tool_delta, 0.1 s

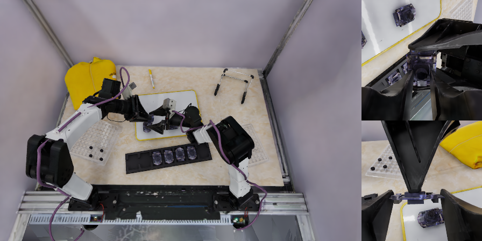R -120 782 410, -99 -8 10, 10 1 100, 64. L -136 770 414, 73 64 25, 67 -74 -4, 22. Camera 931, 2 89 46, 100 -2 0

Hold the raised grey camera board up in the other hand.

R500500500500500500459 L499500500500500500524
